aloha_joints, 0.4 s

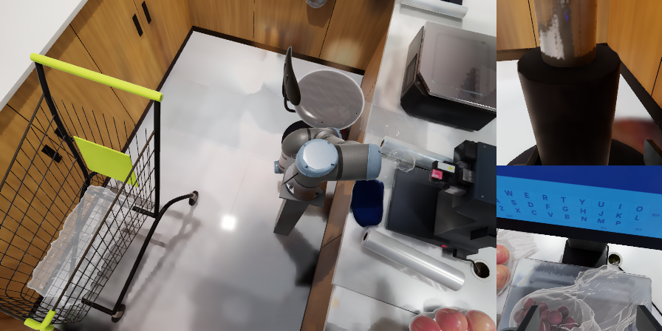R joints -71 -54 -112 -76 81 16, 380 -385 411, 48 1 -88, 1 -100 0, 87. L joints 15 -233 -31 56 65 13, 92 932 -591, 20 88 -43, 97 -23 -1, 88. Camera -113 -96 1048, -9 39 -92, 97 23 0
[0.262, -4.062, -0.549, 0.974, 1.134, 0.224, 1.00, -1.243, -0.943, -1.961, -1.331, 1.419, 0.273, 0.99]

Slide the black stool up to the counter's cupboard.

[0.243, -4.065, -0.543, 0.970, 1.145, 0.216, 1.00, -1.243, -0.943, -1.961, -1.331, 1.419, 0.273, 0.99]
